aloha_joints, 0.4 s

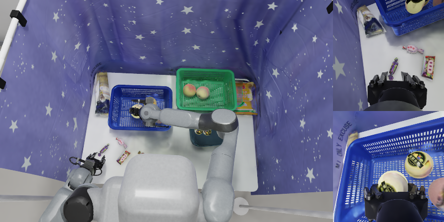R joints 10 74 -75 84 140 -1 45, 506 138 69, 34 35 -87, 7 -94 -35, 77. L joints 119 -50 -42 -130 -22 40 -4, 239 320 64, 55 -2 -83, -30 -94 -18, 42. Camera 29 -48 1416, 34 1 -94, 5 -100 1
[2.076, -0.877, -0.732, -2.263, -0.389, 0.696, -0.071, 0.47, 0.175, 1.299, -1.311, 1.463, 2.451, -0.024, 0.791, 0.86]

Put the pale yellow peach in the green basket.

[2.076, -0.877, -0.732, -2.263, -0.389, 0.696, -0.071, 0.47, 0.189, 1.292, -1.300, 1.481, 2.454, -0.022, 0.801, 0.78]
